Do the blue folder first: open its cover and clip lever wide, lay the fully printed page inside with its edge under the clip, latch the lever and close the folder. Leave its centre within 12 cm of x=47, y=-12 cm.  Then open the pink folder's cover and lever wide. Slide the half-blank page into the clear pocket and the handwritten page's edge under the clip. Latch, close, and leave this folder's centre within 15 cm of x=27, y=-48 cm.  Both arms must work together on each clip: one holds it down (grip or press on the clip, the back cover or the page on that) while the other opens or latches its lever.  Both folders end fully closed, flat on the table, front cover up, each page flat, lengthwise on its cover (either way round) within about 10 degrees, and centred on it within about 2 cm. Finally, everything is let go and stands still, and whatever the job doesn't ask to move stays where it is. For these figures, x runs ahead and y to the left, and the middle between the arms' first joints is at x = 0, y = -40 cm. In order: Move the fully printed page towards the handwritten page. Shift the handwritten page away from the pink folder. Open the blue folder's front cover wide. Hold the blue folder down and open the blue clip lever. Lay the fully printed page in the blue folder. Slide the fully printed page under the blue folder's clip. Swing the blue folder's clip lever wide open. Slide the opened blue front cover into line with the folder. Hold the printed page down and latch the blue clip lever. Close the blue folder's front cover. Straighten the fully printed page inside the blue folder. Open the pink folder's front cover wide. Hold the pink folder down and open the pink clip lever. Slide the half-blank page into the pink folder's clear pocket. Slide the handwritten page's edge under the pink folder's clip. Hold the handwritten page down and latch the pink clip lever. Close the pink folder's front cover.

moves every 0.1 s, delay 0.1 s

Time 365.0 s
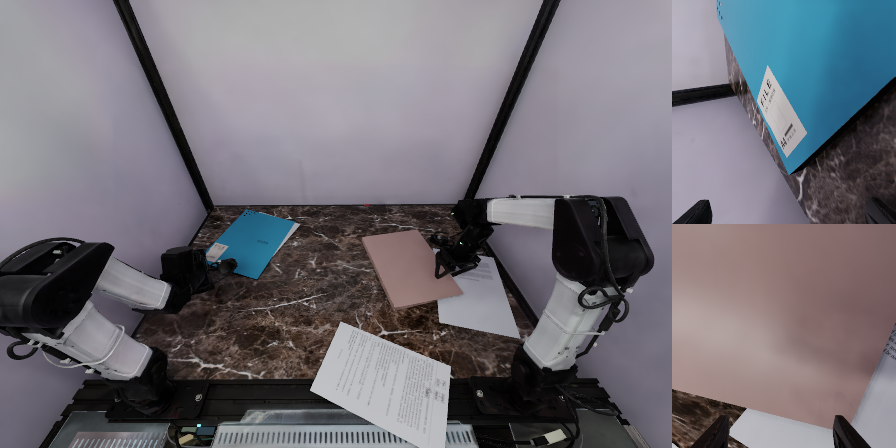C541 R582655371474596493592527530059 L392657387479551583512586450085

R459489498508492500500 L505502519509507502500
R457491500510492500500 L505497516508505501500
R456492501511492501500 L503493512507504501500
R456492503511492501500 L503494507504503501500
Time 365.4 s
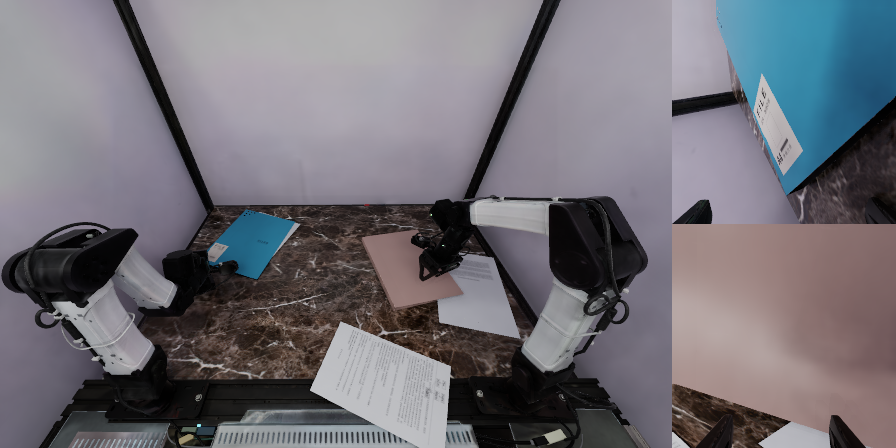C541 R569654369476597494588524541055 L392659391481547586509588454085

R455493503511492502500 L503495506503503501500
R455493504511492502500 L502498505501503500500
R455493506512492503500 L502499504
R453494508512492503493 L502500504
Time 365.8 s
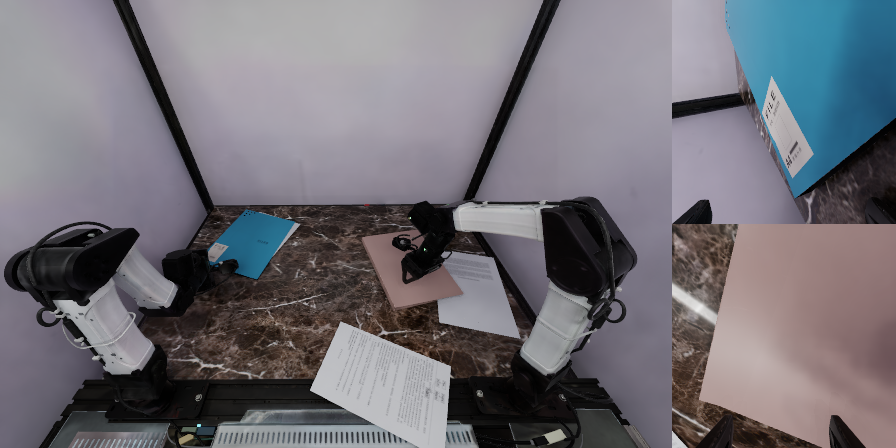C541 R555653368476597499582521552055 L392658391482545588508589456085

R452496508511492503493 L501499503
R453499508510492503500 L500499503
R452499507510491503500 L499497503
R451498507510491504500 L499497503
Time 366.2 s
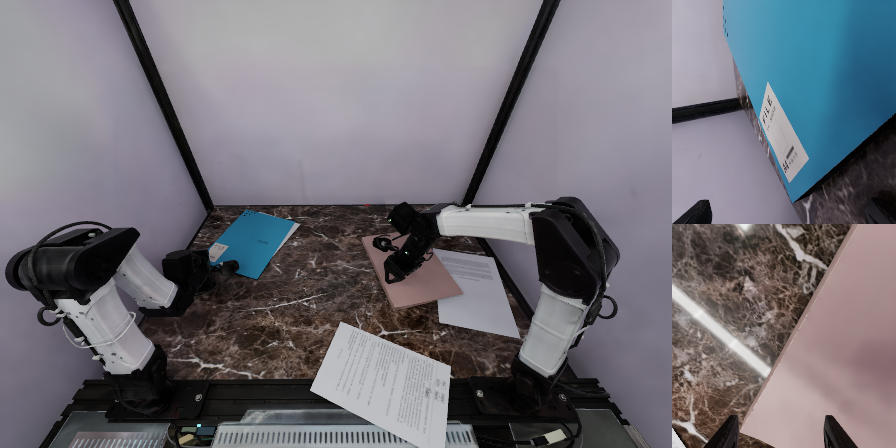C541 R542653368474596504576518563049 L393659391484546588507589455085

R451496507510492504500 L499497503
R450495507510491505500 L500498503
R450495506510491505500
R451495506509491505500
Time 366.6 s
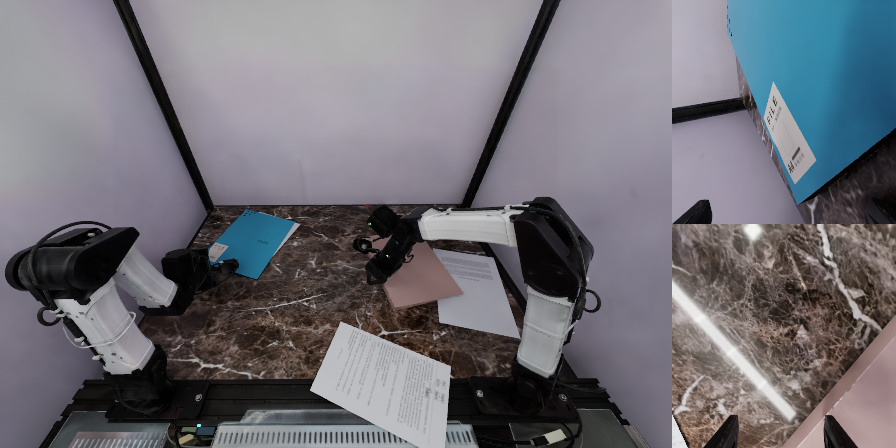C541 R527653367470595507568516571049 L393658392484545588507589456085

R450495505509491505494
R449494505510490506494
R450494505509490506500
R449494504509490506500
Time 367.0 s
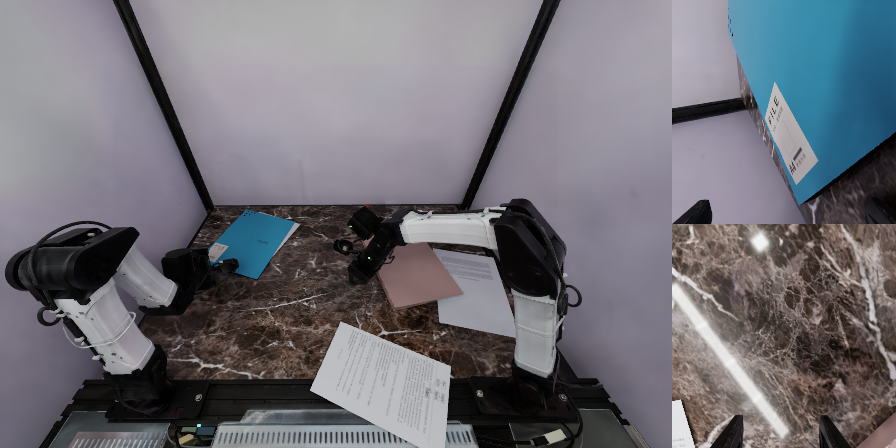C541 R513653367466594509561514578043 L393658392484545588507589456085

R448493505510489507500
R449493504510489507500
R448493502510488507495
R448493503509488507495
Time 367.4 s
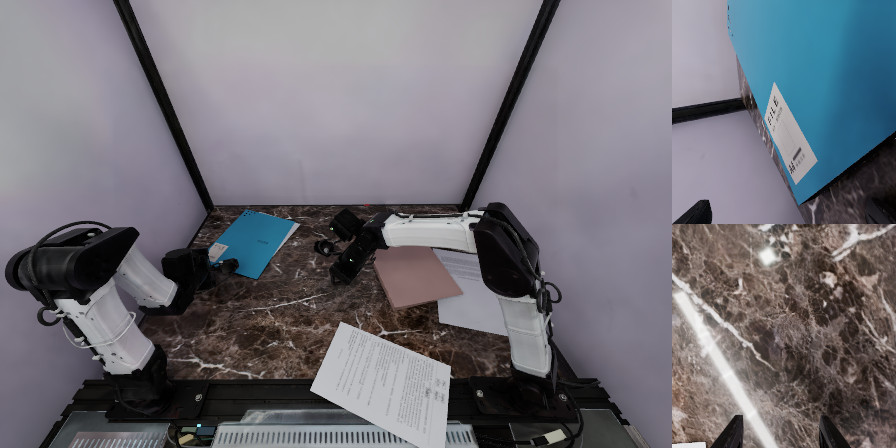C541 R499652368461591511552512584042 L393658392484545588507589456085

R450493503509489507500
R462494503507491506500
R468494502506492505500
R472493502506493505500
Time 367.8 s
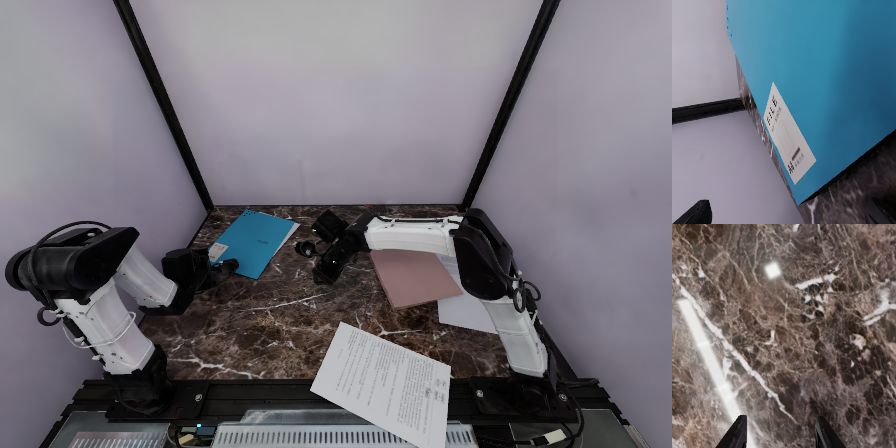C541 R487652368456589512544509589039 L393658392484545588507589456085

R472493502506493505500
R475495499505493504500
R478496498504494504500
R481496499504495504500
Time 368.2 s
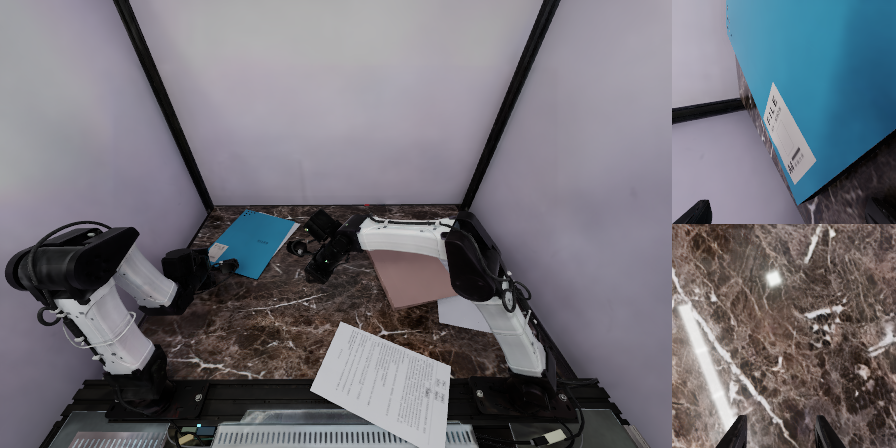C541 R481651369453587513540508591039 L393658392484545588507589456085

R483496499503495504500
R482496499504495504500
R481495499504495504500
R481496497503495504500
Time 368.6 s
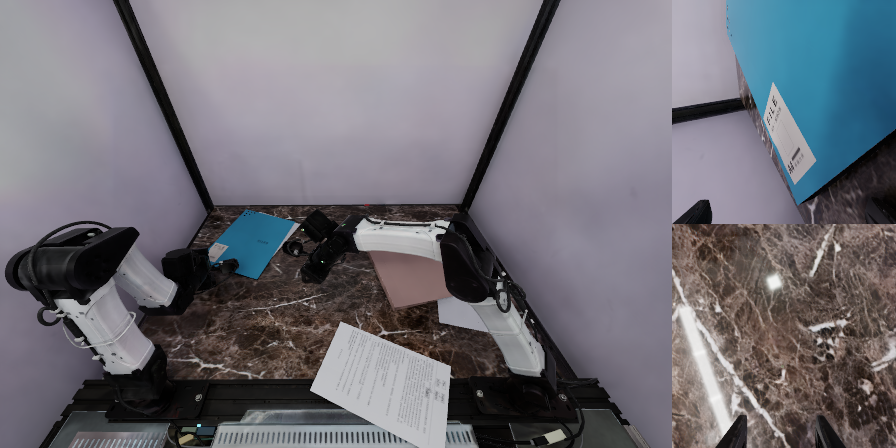C541 R478651369452587513538507592039 L393658392484545588507589456085

R484495498503495503500
R488496498502496503500
R491496498502497503500
R493497497501497502500
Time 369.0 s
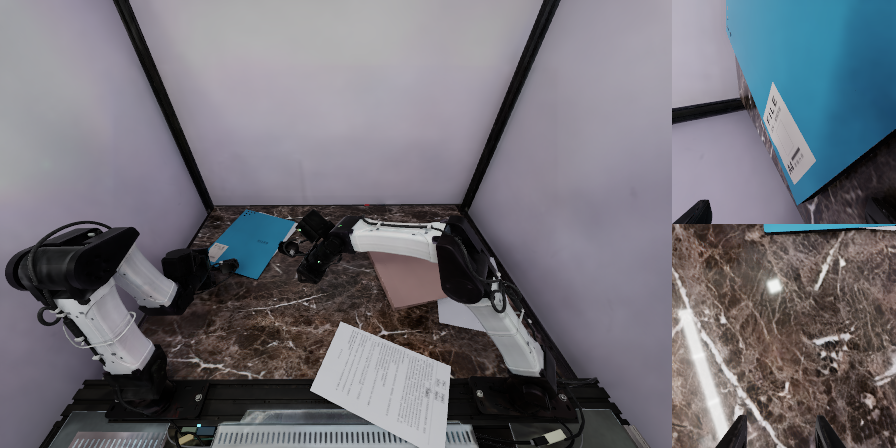C541 R475651369451586514536506593039 L393658392484545588507589456085

R493497497501497502500
R493497497501497502500
R494498497501497502500
R494498497501498502500
R495499499
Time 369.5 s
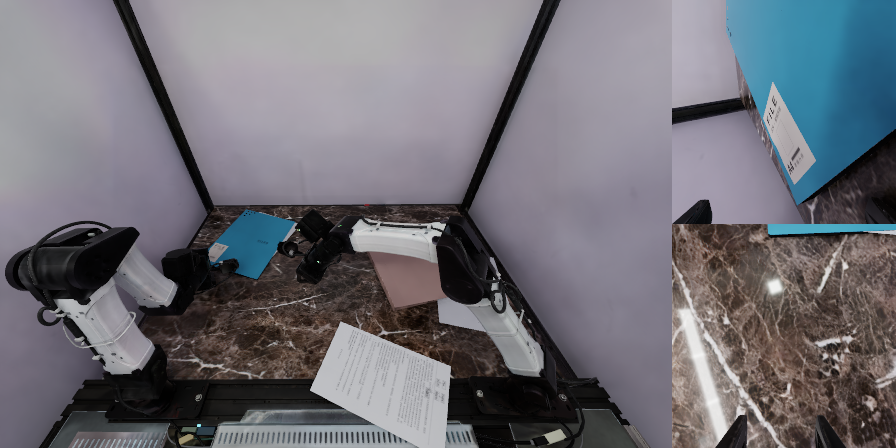C541 R475650369450586513535506594039 L393658392484545588507589456085

R497499500
R498499501
R500500502
hold
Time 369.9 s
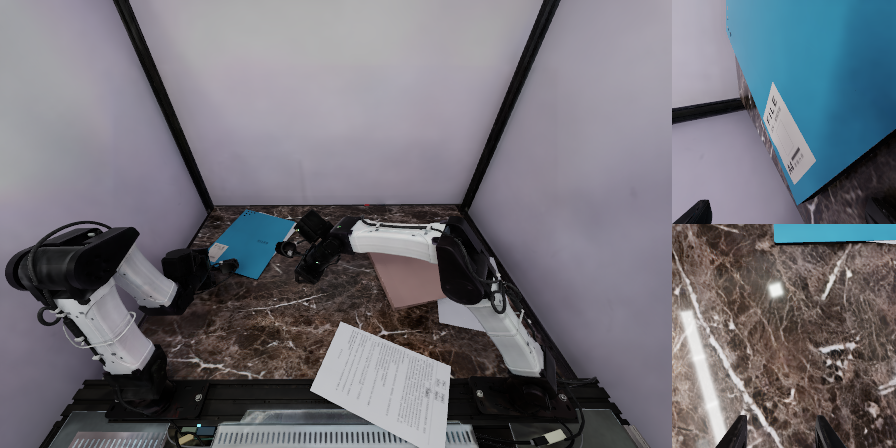C541 R473650368449585513534505594039 L393658392484545588507589456085

hold
R502502500
R502502500
R502502500
R502502500
R502502500
R502502500
R502502500
R502502500
R502502500
R502502500
R502501500
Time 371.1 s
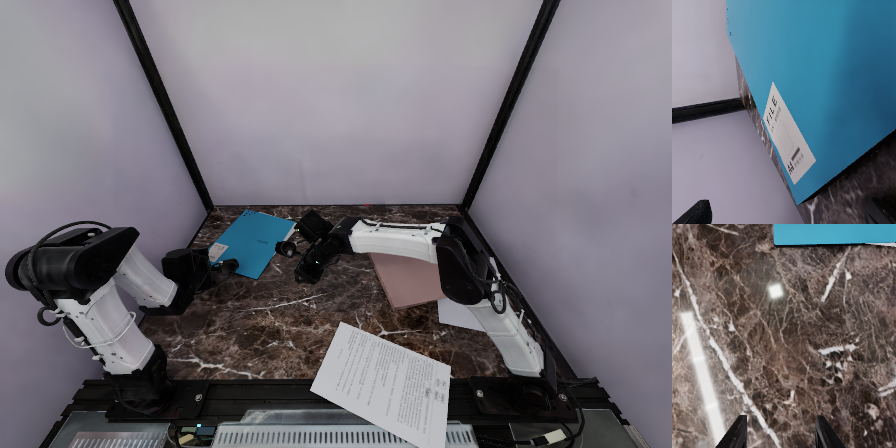C541 R473650368448585514534505594039 L393658392484545588508589456085

hold
hold
hold
hold
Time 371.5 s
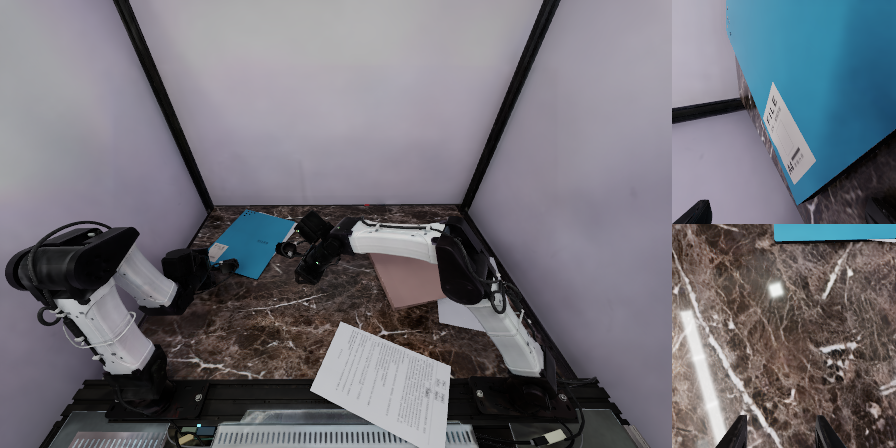C541 R473650368449585513534505594039 L393658392484545588508589456085

L496500505
L493500510500501500500
L491500514
L489500516500502501500
L492500514500503501500
L495501514499504501500
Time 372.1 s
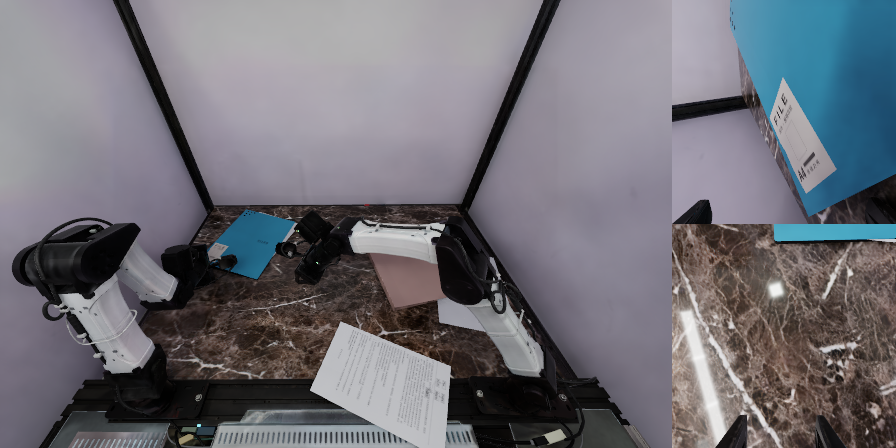C541 R473650368449585513534505594039 L390658397484544588509590457085

L497501513499503501500
L498501513499503502500
L498501509498502498493
L497500506497502494493
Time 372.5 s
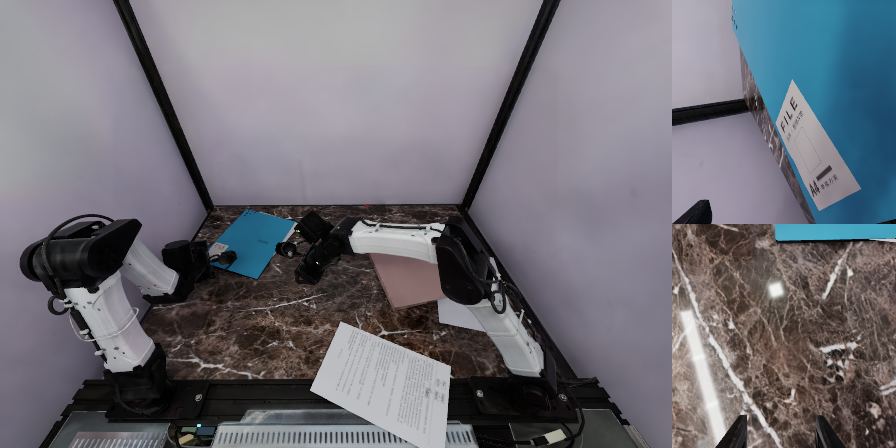C541 R473650368449585513534505594039 L389658401485545588509589456084

L497498502496502489483
L497495500497501485487
L498494497498501481476
L499491498500501480483
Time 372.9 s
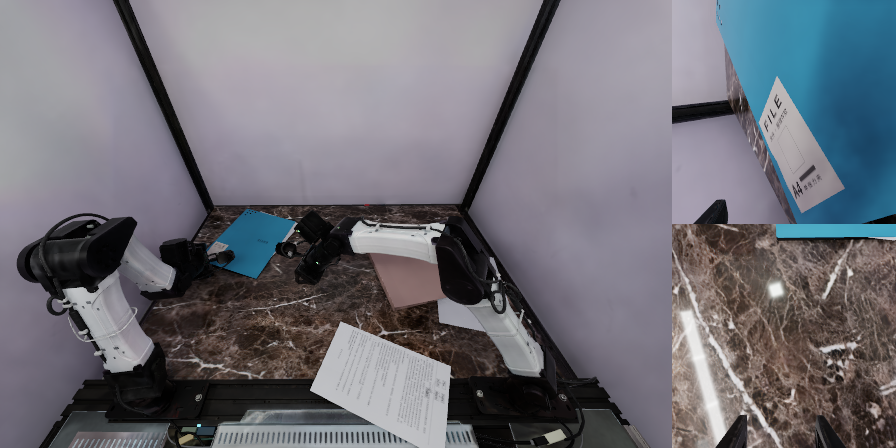C541 R473650368449585513534505594039 L387660401489551585517586451064

L500492498500501479473
L501490500501500478483
L503488501503500478474
L503486502504500478483
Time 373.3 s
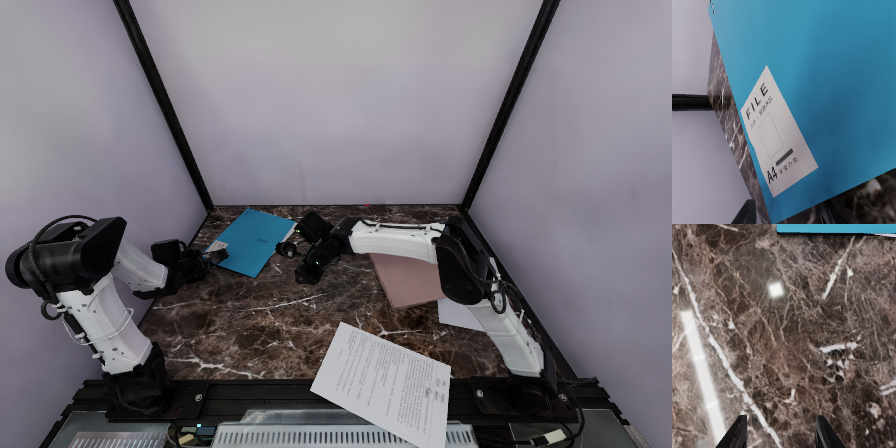C541 R473650368449585513534505594039 L386662399497556583534578448032

L504486501507499480471
L504487500509497481481
L505489500508498486492
L504492498506499491500
